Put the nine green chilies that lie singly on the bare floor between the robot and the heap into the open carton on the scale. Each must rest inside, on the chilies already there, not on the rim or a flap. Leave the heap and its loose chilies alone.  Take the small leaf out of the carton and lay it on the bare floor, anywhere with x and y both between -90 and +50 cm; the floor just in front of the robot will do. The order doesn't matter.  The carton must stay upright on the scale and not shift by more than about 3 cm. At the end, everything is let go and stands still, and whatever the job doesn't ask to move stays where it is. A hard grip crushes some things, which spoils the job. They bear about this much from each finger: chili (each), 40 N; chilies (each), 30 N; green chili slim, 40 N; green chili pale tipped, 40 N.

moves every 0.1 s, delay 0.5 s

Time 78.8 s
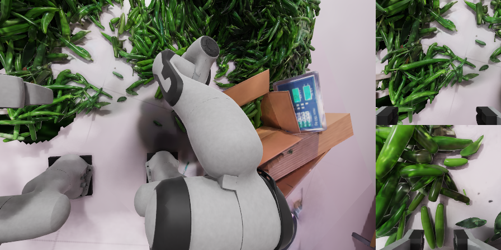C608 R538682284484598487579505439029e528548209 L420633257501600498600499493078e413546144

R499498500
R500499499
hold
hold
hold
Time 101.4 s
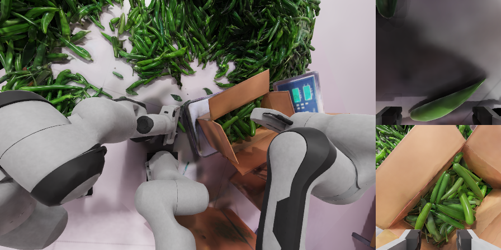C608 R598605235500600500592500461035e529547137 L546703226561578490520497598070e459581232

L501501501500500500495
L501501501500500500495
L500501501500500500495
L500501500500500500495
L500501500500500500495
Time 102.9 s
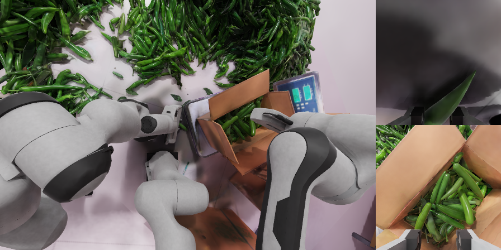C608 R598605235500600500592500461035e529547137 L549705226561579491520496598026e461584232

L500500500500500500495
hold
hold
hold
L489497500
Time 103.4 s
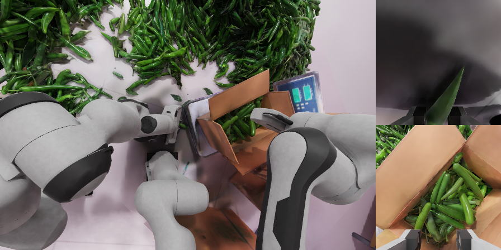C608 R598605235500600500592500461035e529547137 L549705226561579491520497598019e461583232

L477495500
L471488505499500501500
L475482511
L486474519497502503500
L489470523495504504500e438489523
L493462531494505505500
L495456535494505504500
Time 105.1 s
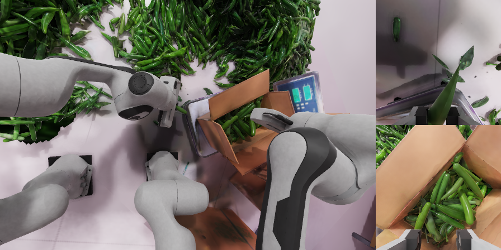C608 R598605235500600500592500461035e529547137 L537670251551584478525510596017e414574243

hold
hold
R503496482500505500500 L502483509500499500500
R507493464500510500500 L503466518500497500500
R511489442500514500500 L504448527500495501500
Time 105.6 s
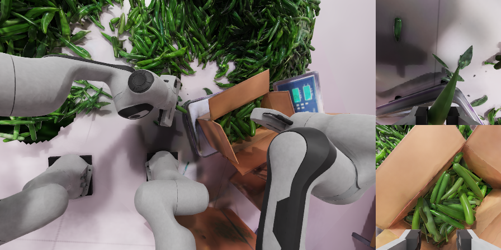C608 R598605235500600500592500461035e528547137 L537670251551583477525511596017e412574243

R511488436500516500500 L504444528500495502500
R512488435500517500500 L507441527499495502500
R512488436500517500500 L509441527499494502500e504479482
R512488434500517500500 L512443523499494502500e510479481
R512487434500517500500 L515445517500495502500
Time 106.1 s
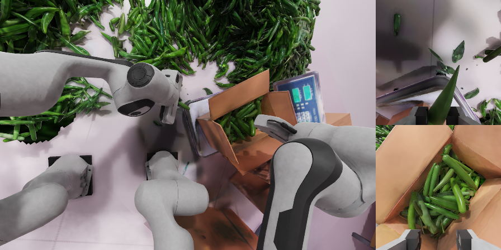C608 R600603226500600500587500451035e525549133 L538661256552583479522511597017e410572242

R512487439500516500500 L519453508499497502500
R511489443500515500500 L520461504498497502500
R510491452500513500500 L525473493498498503500
R509491456500512500500 L530477486499498503500e528490488
R507492465500509500500 L536487474499499504500e535491486
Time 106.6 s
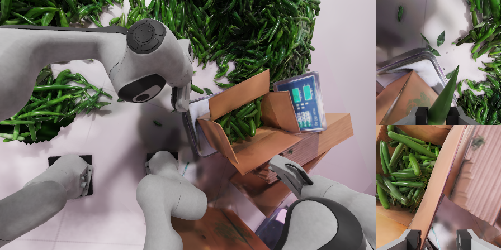C608 R606596191500600500567500426035e511557122 L543630269553584484511511599017e410563234

R506494470499508500500 L540493467499499505500
R503497485499504500500 L544501459499499506500
R500499495 L547505458500499507500
R499500503 L545509456501498509500
L545509454501498509500e548506483
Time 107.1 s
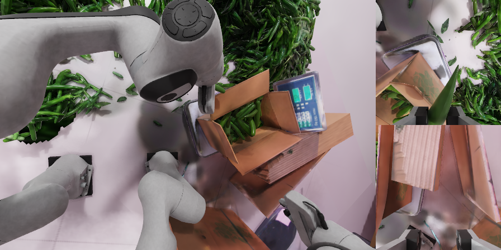C608 R611591165500600500546500411035e503560121 L555613266550585484507514599017e420559230

L541513458501498509500e546510484
L536516463501498509500
L527521471501499509500
L523524476501500507500
L513527487501500505500
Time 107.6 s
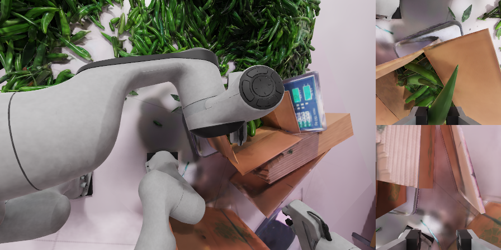C608 R613590159500600499542499409035e502560122 L577615243540590484504516599017e440560224

L508527493
L502522501
L500518502
L499508501e501499497
L500502501e501497496
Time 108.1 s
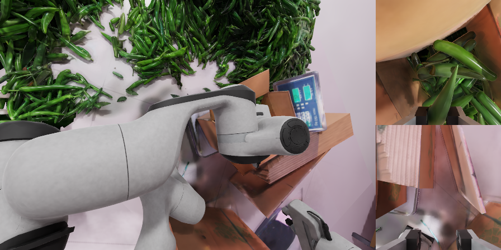C608 R612590159500600500542500409035e502560122 L592625224527595485501515599017e459566219

hold
hold
hold
hold
hold
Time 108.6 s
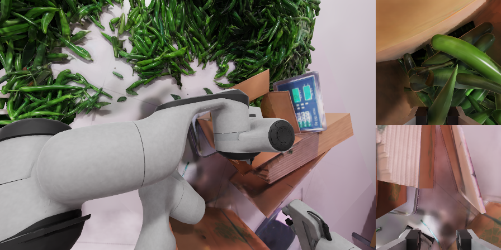C608 R612590159500600500541500409035e501559122 L593634224526595485501515599017e461569219

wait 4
L500500500500500500516
L500500500500500500516
L500500500500500500512
hold
hold
hold
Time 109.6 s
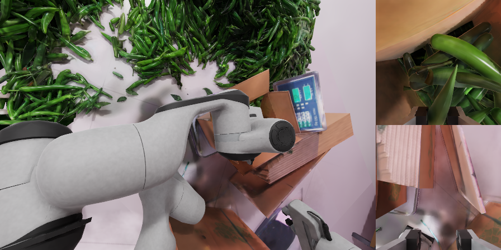C608 R612590159500600500542500409035e501559122 L593634224526596486501515599019e462569218

L498488500
L497476501
L490461506501500501500
L485457511
L483460516501500502500
L483463517502500503500
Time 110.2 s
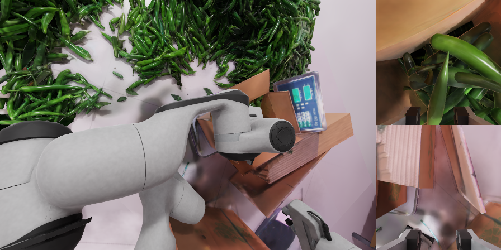C608 R612590159500600500542500409035e501559122 L593633224526596486501515599033e461568218

L486469515502500503500
L488472513501500503500
L490479512501500503500e499495494
L492483511e500497495
L496491505
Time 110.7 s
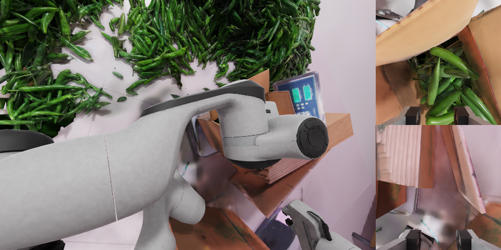C608 R612590159500600500542500409035e501559122 L588614229524596488500512599033e457563215

L499498501
L500503500
hold
hold
hold
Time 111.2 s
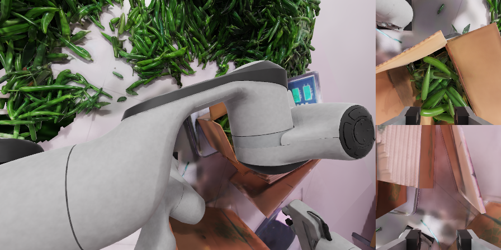C608 R612590159500600500542500409035e501559122 L583602235520597491499510600033e455560213

hold
hold
hold
hold
hold
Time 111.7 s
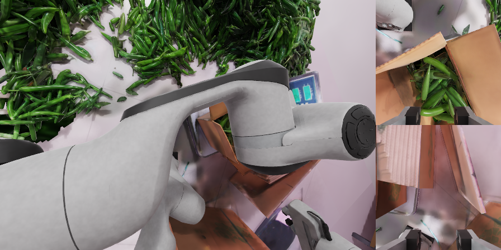C608 R612590159500600500542500409035e501559122 L582602235520598490499510600033e455560213

hold
hold
hold
hold
hold
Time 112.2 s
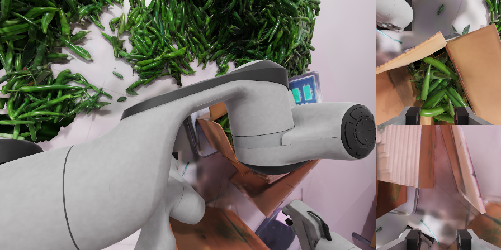C608 R612590159500600500542500409035e501559122 L582602235520597490499510599033e455560213

done
